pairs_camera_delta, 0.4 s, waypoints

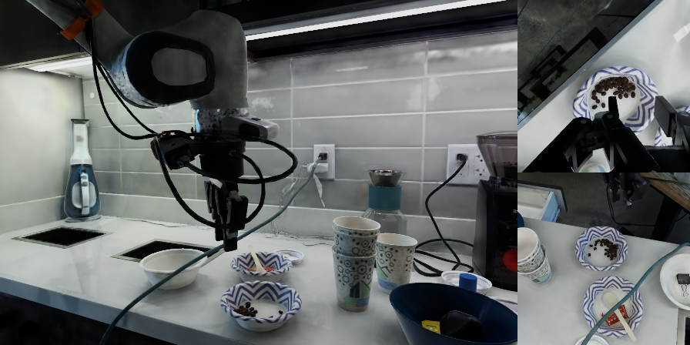R -56 113 520, 1 97 22, -44 -20 87, 41. Camera 323, -1 -100 -9

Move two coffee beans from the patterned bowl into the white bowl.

position x=+60 y=+88 z=+65 rotation rx=-7.5 ry=+10.0 rz=+1.8 grip=-1
